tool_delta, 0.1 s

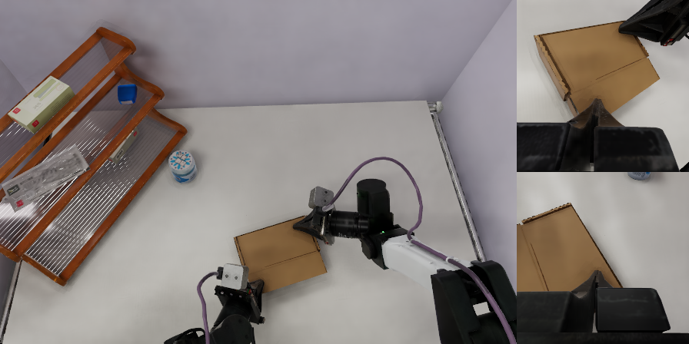R 101 849 301, -92 33 20, 20 -2 98, 0. L 11 851 169, 38 33 86, 89 -38 -25, 0. Camera 918, 1 89 46, 100 -1 0

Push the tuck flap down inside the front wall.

R500500500500500500500 L495498501500499502500
